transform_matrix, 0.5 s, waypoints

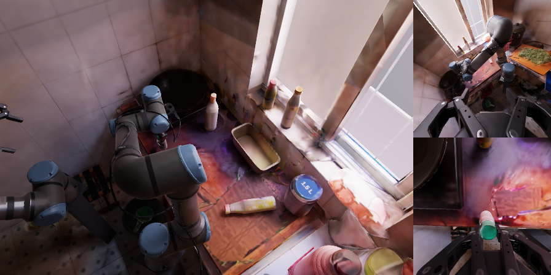R 426 -8 145, -1 -1 -100, -43 -90 1, 39. L -9 91 634, 50 -54 -68, -85 -47 -25, 88. Camera -153 -593 1291, 49 28 -82, 49 -87 0
right matrix: 0.903 -0.429 -0.005 0.426 -0.429 -0.903 -0.007 -0.008 -0.002 0.008 -1.000 0.145; gripper: 0.039
left matrix: 0.182 -0.849 0.496 -0.009 -0.702 -0.466 -0.539 0.091 0.688 -0.250 -0.681 0.634; gripper: 0.088

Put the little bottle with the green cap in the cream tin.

right matrix: 0.870 -0.493 -0.003 0.447 -0.493 -0.870 -0.007 -0.057 0.000 0.007 -1.000 0.217; gripper: 0.000
left matrix: 0.183 -0.849 0.496 -0.009 -0.702 -0.466 -0.538 0.091 0.688 -0.250 -0.681 0.634
